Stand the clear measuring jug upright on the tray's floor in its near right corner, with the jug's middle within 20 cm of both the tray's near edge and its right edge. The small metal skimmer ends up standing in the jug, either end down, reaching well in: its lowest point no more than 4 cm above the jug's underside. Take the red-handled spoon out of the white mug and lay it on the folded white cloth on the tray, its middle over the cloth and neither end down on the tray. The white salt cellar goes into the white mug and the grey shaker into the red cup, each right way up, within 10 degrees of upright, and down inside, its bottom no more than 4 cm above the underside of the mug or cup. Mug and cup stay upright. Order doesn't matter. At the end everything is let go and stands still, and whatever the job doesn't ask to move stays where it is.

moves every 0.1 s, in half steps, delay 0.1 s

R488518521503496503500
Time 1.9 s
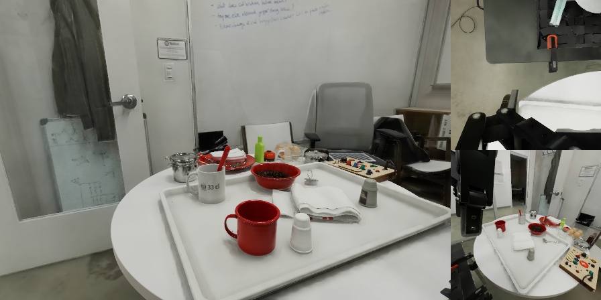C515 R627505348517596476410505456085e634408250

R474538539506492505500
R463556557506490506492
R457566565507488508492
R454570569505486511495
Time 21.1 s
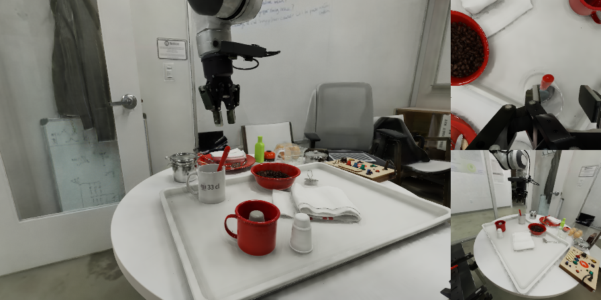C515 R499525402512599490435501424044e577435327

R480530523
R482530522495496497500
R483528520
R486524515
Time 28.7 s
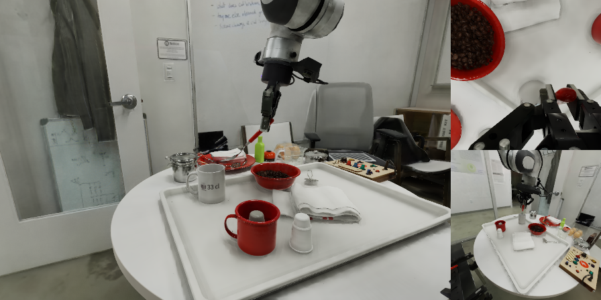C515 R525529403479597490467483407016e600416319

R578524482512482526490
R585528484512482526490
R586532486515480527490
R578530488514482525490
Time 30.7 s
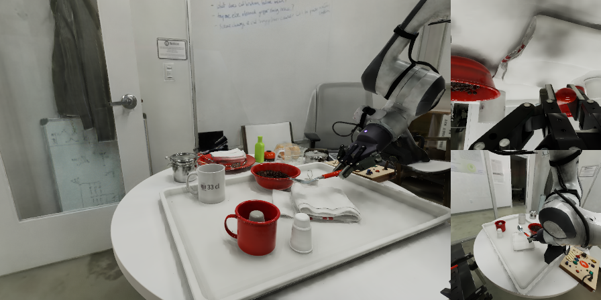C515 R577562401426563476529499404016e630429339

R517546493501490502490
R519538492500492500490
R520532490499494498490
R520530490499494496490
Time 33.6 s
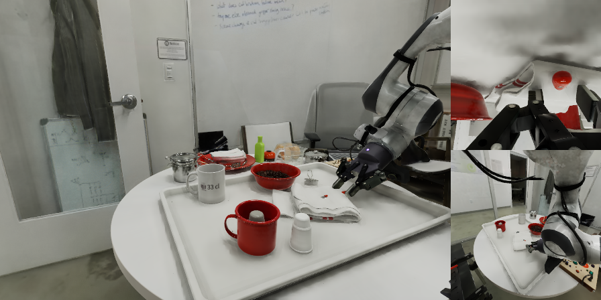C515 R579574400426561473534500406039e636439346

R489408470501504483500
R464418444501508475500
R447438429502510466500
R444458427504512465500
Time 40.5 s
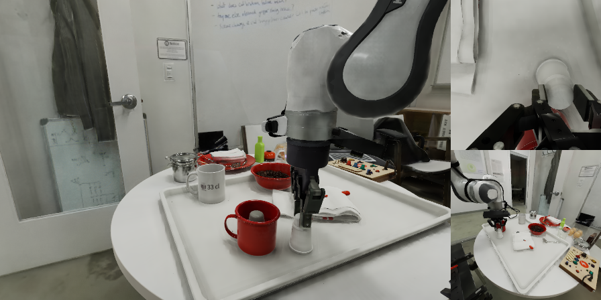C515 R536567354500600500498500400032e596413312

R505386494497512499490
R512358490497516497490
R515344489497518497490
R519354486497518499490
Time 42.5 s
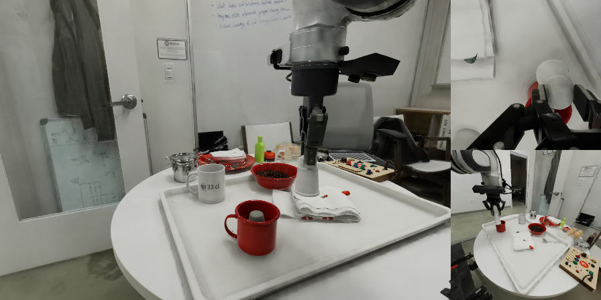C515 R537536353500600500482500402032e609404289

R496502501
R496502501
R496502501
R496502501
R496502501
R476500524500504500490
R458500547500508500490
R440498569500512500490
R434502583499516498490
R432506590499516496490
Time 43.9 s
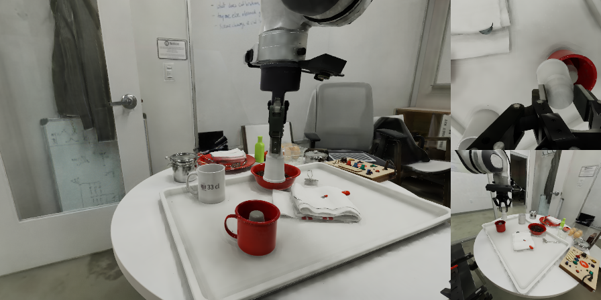C515 R524534367497600499474499404032e602408302

R453508571500512494490
R452510574500512494490
R448510577502514493490
R441508585502516493490
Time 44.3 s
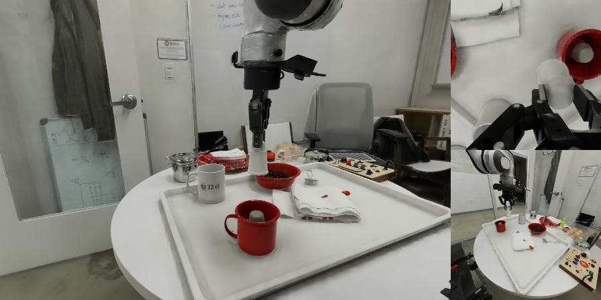C515 R516533376497600498468498405032e598412310

R452510569504512492490
R449512572504512492490
R448512577504514492490
R441510585504516492490
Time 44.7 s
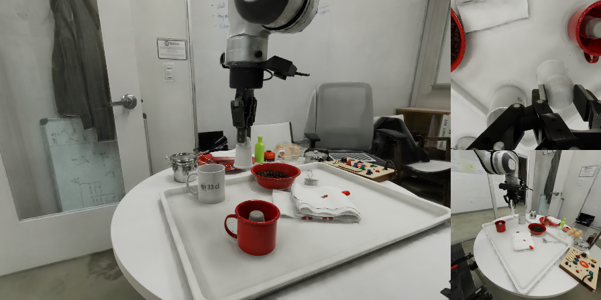C515 R509533385497600498463497407032e594417317

R453512573504512492490
R450514576504512492490
R448514581503514491490
R440512590503516491490
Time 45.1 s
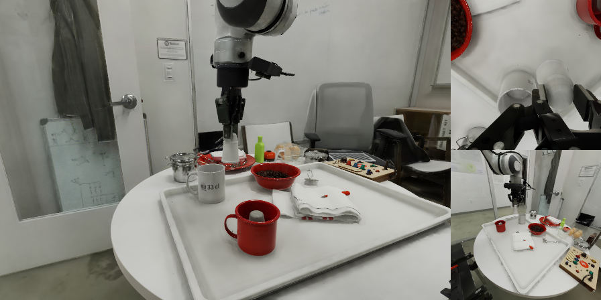C515 R501532393496600498458497409032e589423323

R452514574503514491490
R449520579504514492490
R448522581506514492490
R451522578506514492490
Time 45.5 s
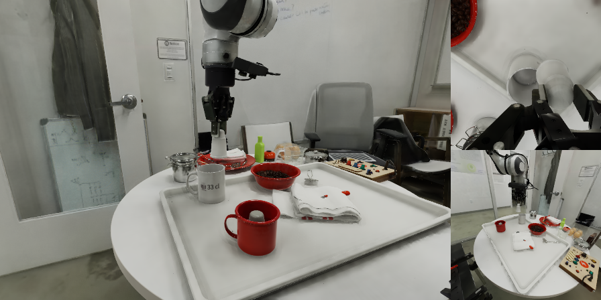C515 R494531402496600497453496412032e584431328

R458530567505512490490
R468540558505510490490
R480546544507508489490
R488548535508506491490
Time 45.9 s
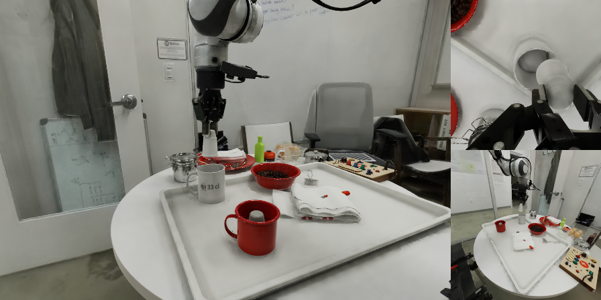C515 R488532408496600496450495414032e579440332

R496564526508504491490
R499578523508504491490
R501592523510504491490
R497602524510504493490
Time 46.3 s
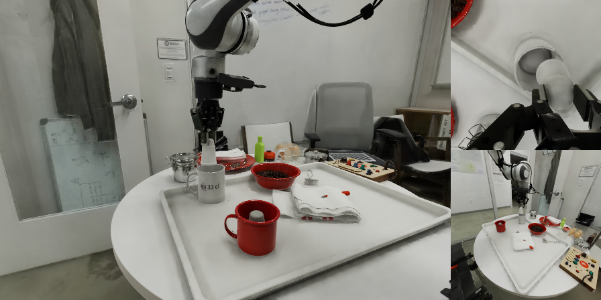C515 R487540410497600495449494414032e576446335

R495604525511504495490
R493596525511504495490
R494578527513504494490
R496564526513502496490
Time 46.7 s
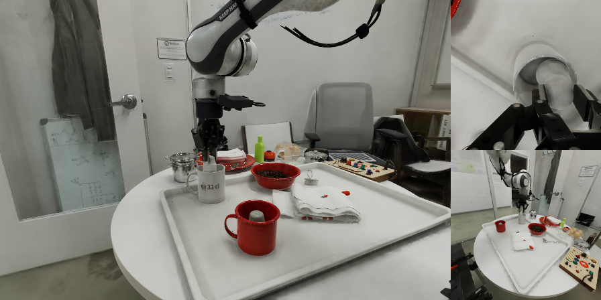C515 R487553410498600494449494414032e574451337

R495554525513502496490
R496546522513502496490
R498538521511502495490
R500536519511502495490
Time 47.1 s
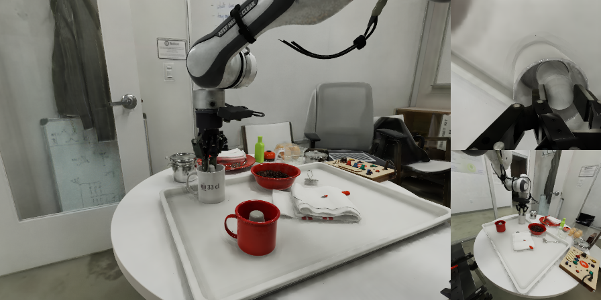C515 R487559410498600495449494414032e573455338

R501534518511502495490
R503536518513502494490
R503538516513502494490
R504536513511502495490
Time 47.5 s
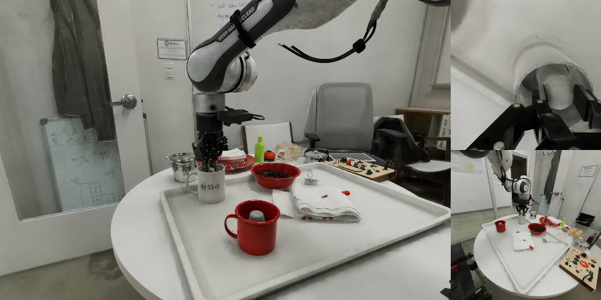C515 R487562410498600495449494414032e573456338

R504530513511502495490
R504526513511502495490
R502522514511502495490
R502520514511502495490
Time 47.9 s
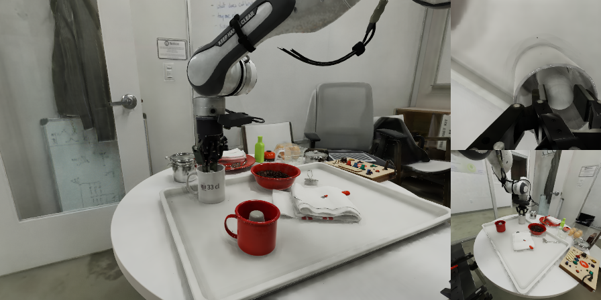C515 R487563410498600495449494414032e572457338

R504520513511502495490
R504520511510502497490
R502514508508502498490
R503508503
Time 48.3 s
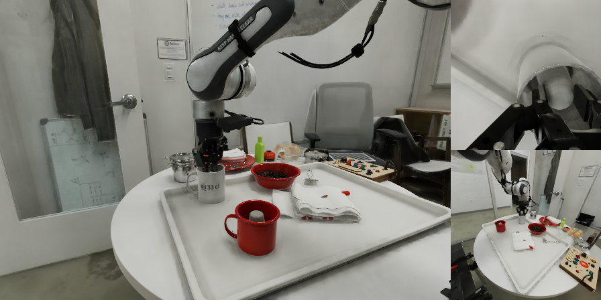C515 R487566411499600499448498415032e572458338

R504502501502500499514
R504502501500500500507
R506502500500500500507
R504500499
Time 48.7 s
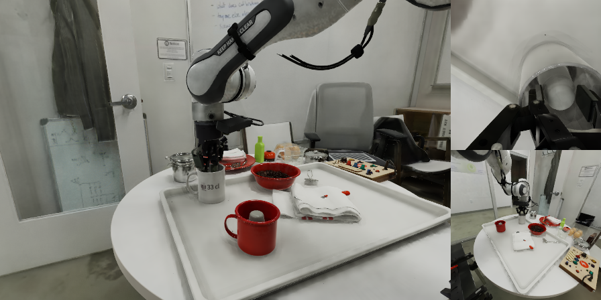C515 R487566412500600500448500415038e571458337

R501496497
R499494498
R499494498
R499494498
R499494498
R499494498
R499494498
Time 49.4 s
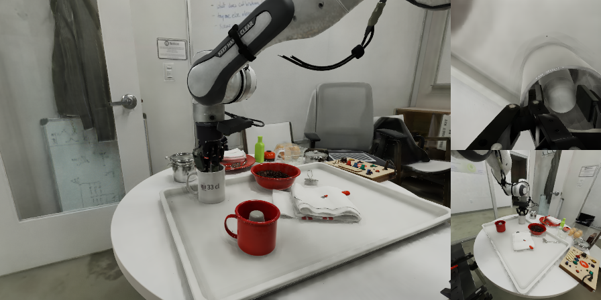C515 R488567412500600500447500415038e571458337

R501496496
R501498496
R501500496
R501500496
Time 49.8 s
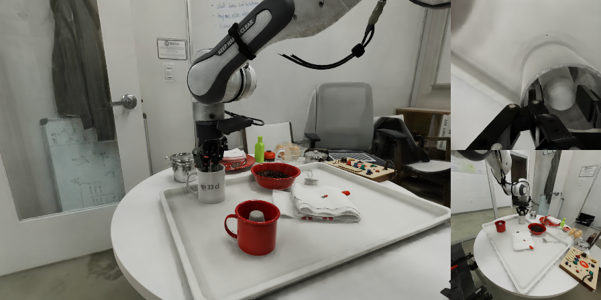C515 R487566412500600501448500415038e571457337

R501500496
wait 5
R504482499
R505462496
R506438494
R508422491
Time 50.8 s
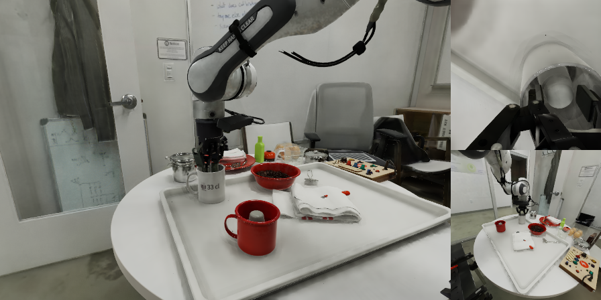C515 R487564412499600501448500415038e572456337

R536418508497496497500
R565418526497492497500
R584444543497490497500
R593470549497488497500
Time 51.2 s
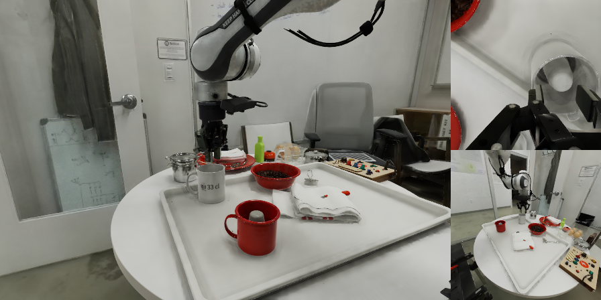C515 R490553414500600502448502414038e574450336

R591490549497488497500
R564502531496490499500
R558504532497490499500
R555504537498488501500
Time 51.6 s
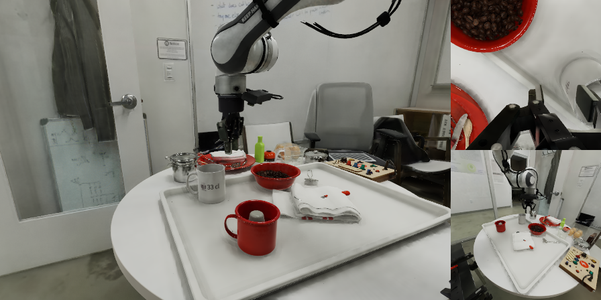C515 R505549424501600502453502412038e581445338

R562502546500488500500
R552500540500490500500
R556500546502490499500
R559500549503488501500
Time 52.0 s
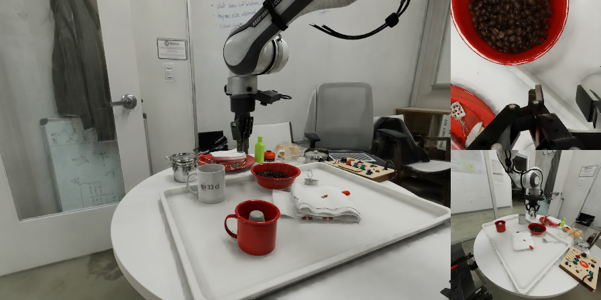C515 R514550429501600502457502410038e585445340

R565500555503488501500
R552500547503490501500
R556502552504490501500
R556502554504488501500
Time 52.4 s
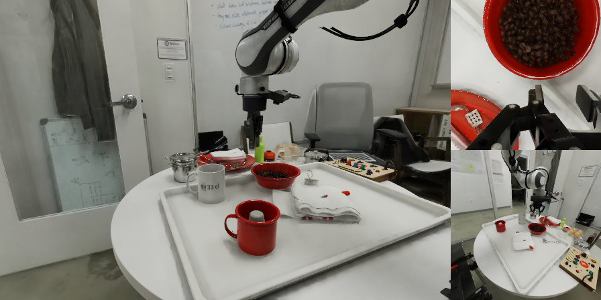C515 R524550436502600502461502408038e589445343

R563502562504488501500
R548502554504490501500
R549502558505490503500
R551504564505488503500
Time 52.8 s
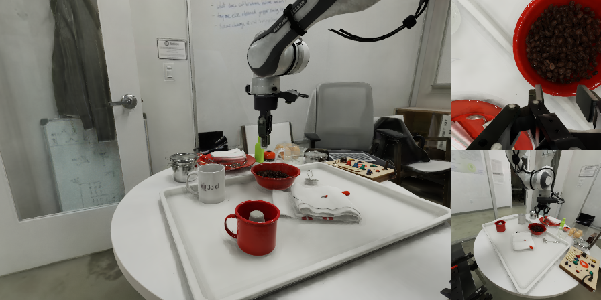C515 R534550442502600502464503407038e592445344

R557504570505488503500
R545506564505490503500
R546510567505490503500
R547514569505488503500
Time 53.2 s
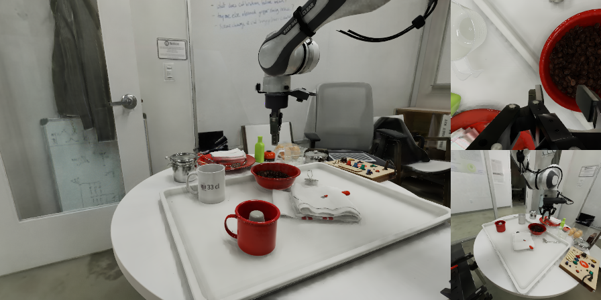C515 R544549449503600504469504405038e596445346

R553516576504488501500
R540516567503490501500
R543516571503490501500e514558533
R542516567503488501500
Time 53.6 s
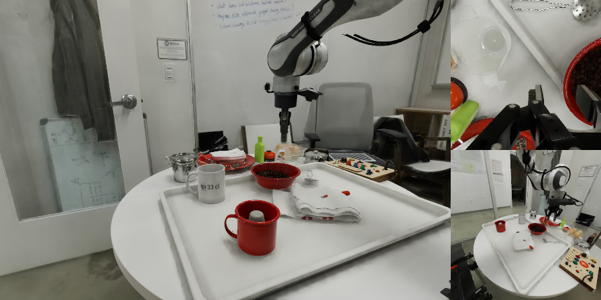C515 R553549456502600506473506404038e599448348

R542514562503488501500
R541514557500490500500
R529512547500492500500
R521512542500492500500
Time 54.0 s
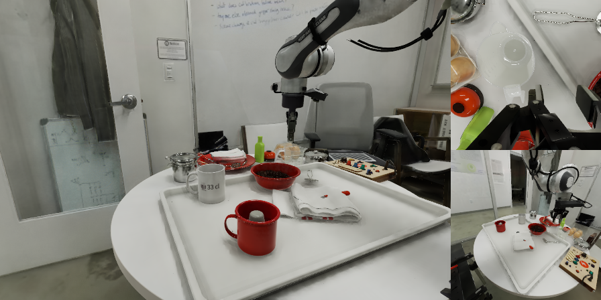C515 R561550463501600507476507403038e602451351

R513512536500492500500
R512512532499494498500
R511512528
R511510528
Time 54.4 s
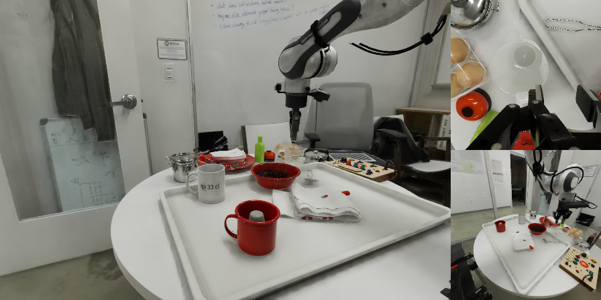C515 R564550466501600508478508403038e603454352

R511510528500494500500
R511512528500494500500
R510512524499494498500
R504512520
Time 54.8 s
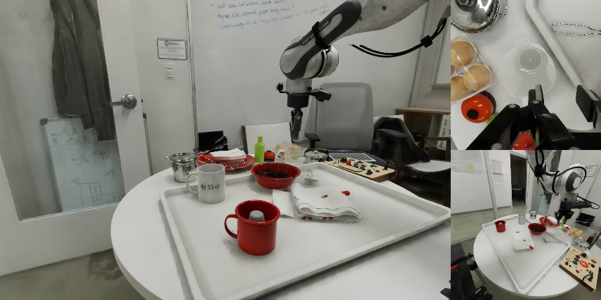C515 R566550468501600508479508403038e604455353

R498512515
R496510514
R495510512
R495506516
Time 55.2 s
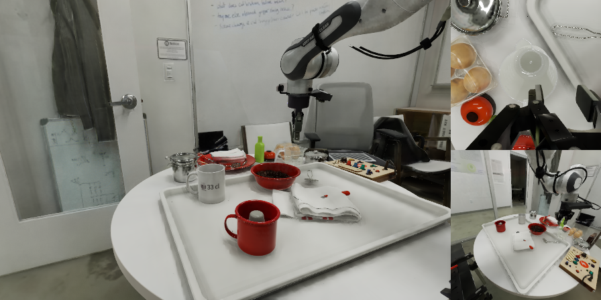C515 R567551468502600507480507402038e604457354

R495498518
R496486520
R496482516
R499482509
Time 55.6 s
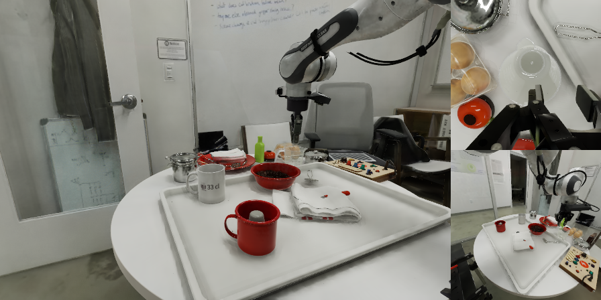C515 R567553469502600506481507402038e604460355

R499490503
hold
R503502495
R503502495
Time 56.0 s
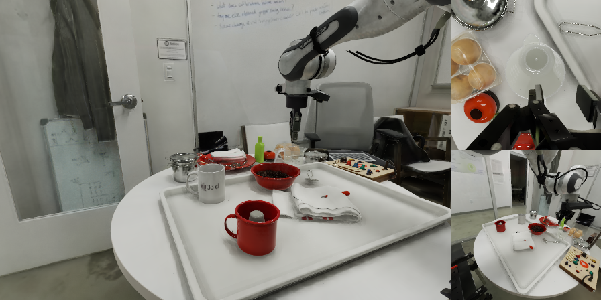C515 R566551471502600508481508402038e603461355

R503502495
R503502495
R503502495
R503502497
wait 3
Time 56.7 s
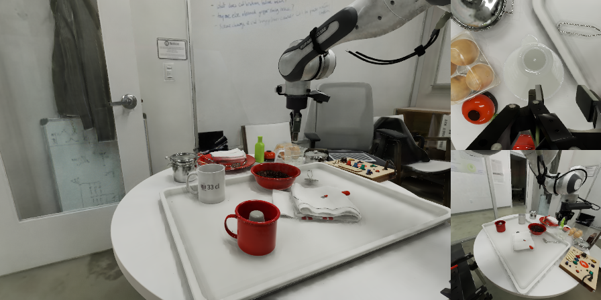C515 R566551471502600507481507402038e603461355

hold
R505516488
R505536475
R504558480
R502570487
R503568497
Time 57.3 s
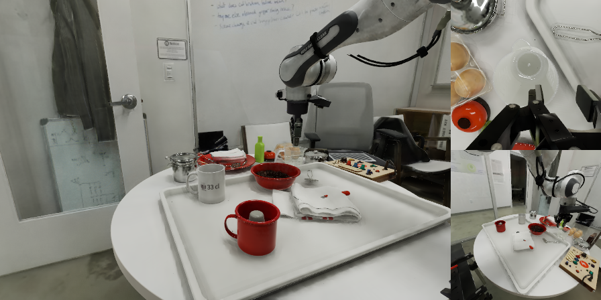C515 R567557468502600506482506402038e604460355

R500566508
R498548513505504503493
R496532516505504503493
R495516516505504503490
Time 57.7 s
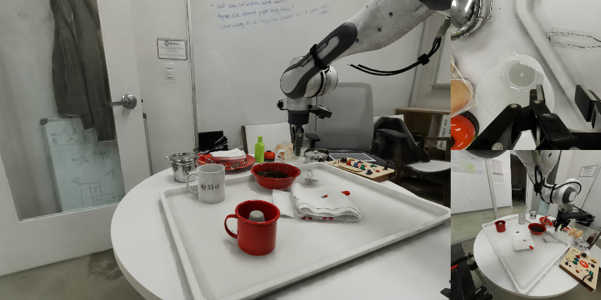C515 R568566466503600505483505402034e604462355

R493506519506502505494
R493502519506502505491
R493504519505502503495
R494506514505502503477
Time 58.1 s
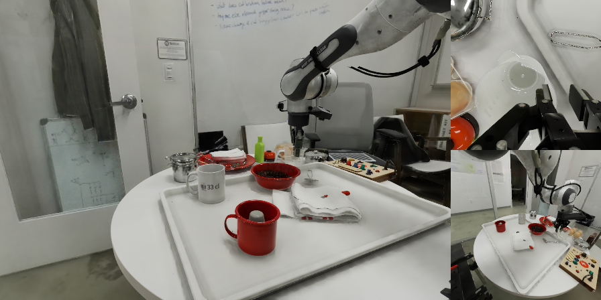C515 R568566466503600506482506402022e604463356

R493506513503502503480
R494506508503502501483
R495504506501502502492
R496506499
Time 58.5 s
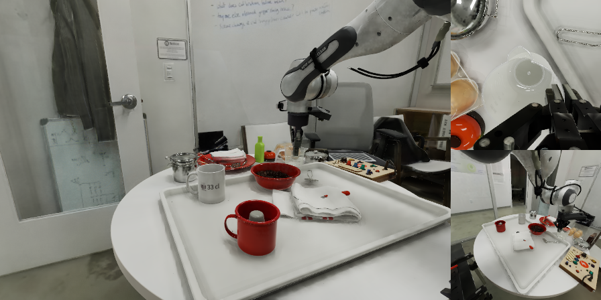C515 R568567468502600508481508402004e604464356

R497506499
R498480494
R500454492
R502418487
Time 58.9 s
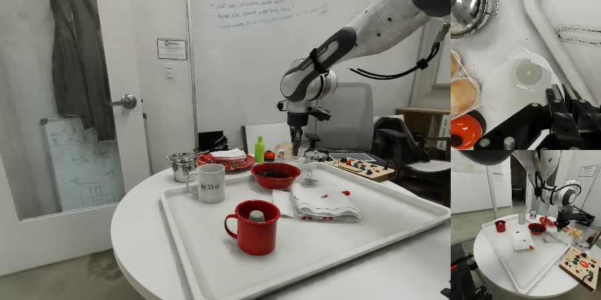C515 R567567469501600508481508402004e604464356

R507386483
R511372474
R513372462494498495497
R514408458492498496497
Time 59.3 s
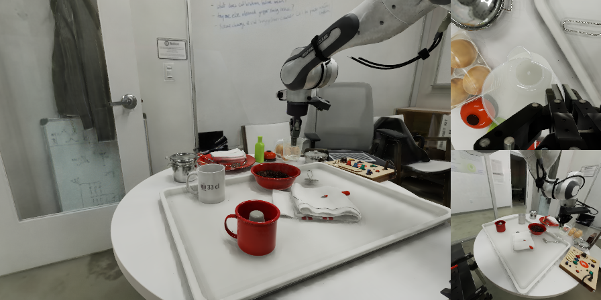C515 R566555471500599511480511403004e604460355

R514444456492498496497
R514472458491500497497
R513488462491500497497
R512490465491500497497
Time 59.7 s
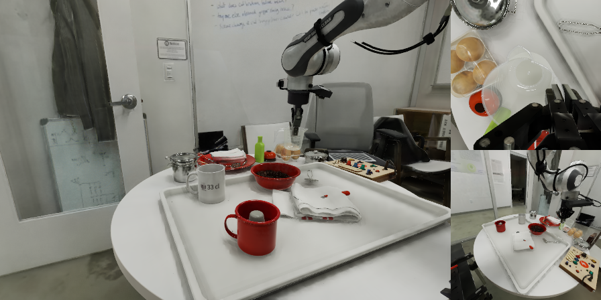C515 R566547470500599511481511402004e605454353

R511486469493500498497
R508484472495500497497
R507486477
R503492482
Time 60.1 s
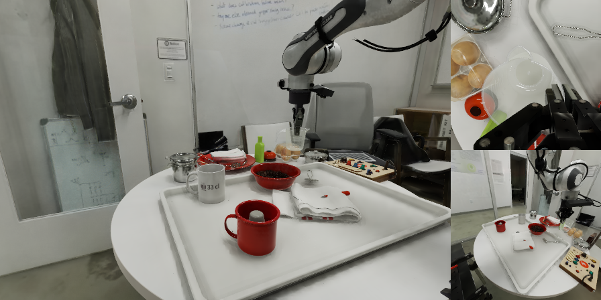C515 R568546468501600509481509402004e605452352

R501498489
R501504496
R501506502
R500506506
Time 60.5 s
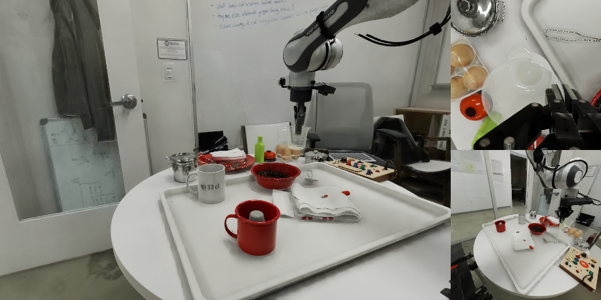C515 R568545465502600507481508402004e606449351

R499504509
R497502509
R496502508
R494502508
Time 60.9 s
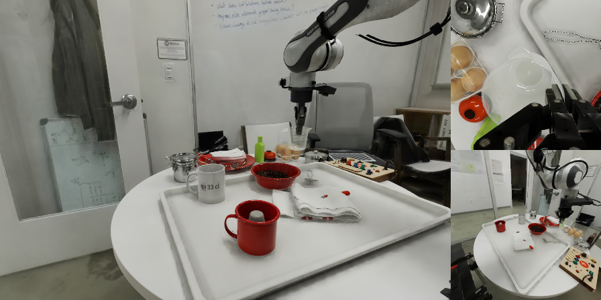C515 R568545465502600507481507402004e606449351

R494502508
R497502509
R504502480503510501497
R514502452503522501497
R514502445500522500497
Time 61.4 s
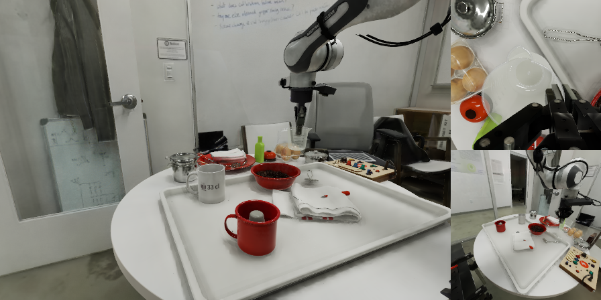C515 R568546465502600507478507403004e606448351

R524496421499526498497
R529490405499530498497
R533488396499532498497
R535490384499534498497
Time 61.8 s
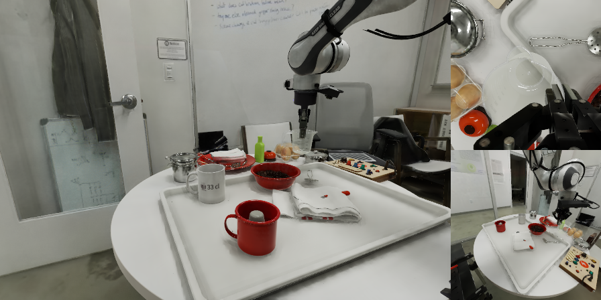C515 R571547458502600507465507407004e607441347

R536490378500536500497
R534492381502534499497
R534494379501534497497
R535496376501536497497
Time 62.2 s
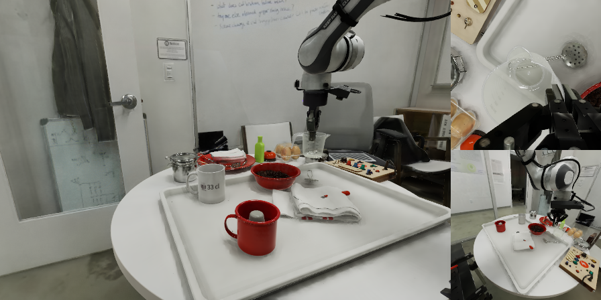C515 R575547445504600506448507415004e608431340

R530496382502534499497
R530496380502534499497
R530496380502536499497
R527496385502534499497
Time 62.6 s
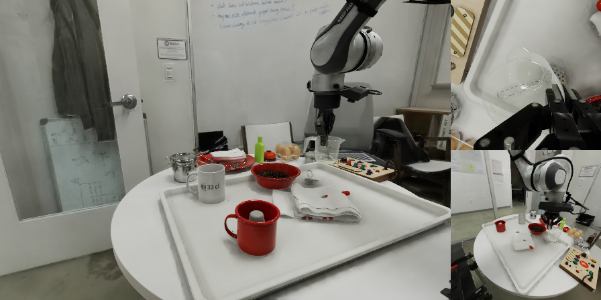C515 R579548433505600505435507424004e609423333

R527496385502534499497
R527496385502534499497
R526496389502532499497
R526498387503532501497
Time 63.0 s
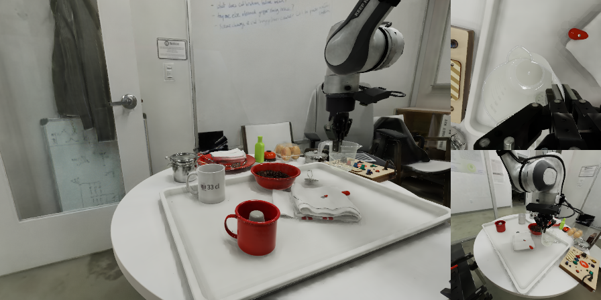C515 R584550417507600504421507440004e610417324

R525502385503534501497
R525502390503532501497
R525510390502530499497
R522518395502528499497
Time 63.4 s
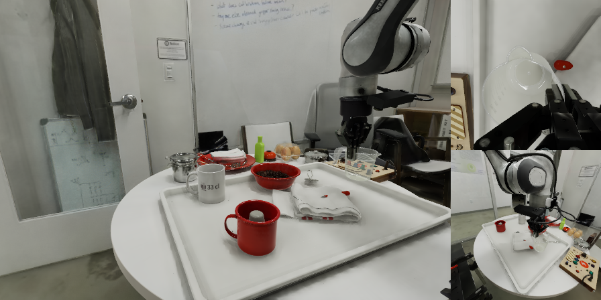C515 R588551406507600502412507453004e612412317

R519520404502524499497
R512528425502514499497
R508532445504506499497
R505532461
